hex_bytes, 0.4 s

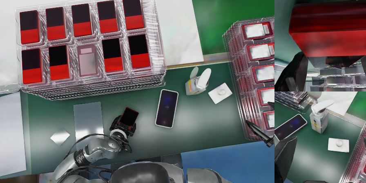R 359 595 39, -49 57 65, 81 2 59, 82. L -40 848 25, 26 79 55, -90 0 43, 59. Camera 864, 0 99 17, 100 0 0

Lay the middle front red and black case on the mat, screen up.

6EA7F79507E06DE55B5407F680A7FF7FF8087F4048
